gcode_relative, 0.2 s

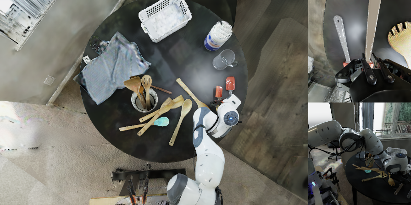R 658 -463 35, 29 -14 -95, 5 99 -14, 25. Camera 578 -54 1390, 7 -1 -100, -5 -100 0

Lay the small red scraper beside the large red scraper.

G91 G1 X-0.1 Y-0.2 Z0.0 A-0.1 B-0.1 C-0.1 S38.7
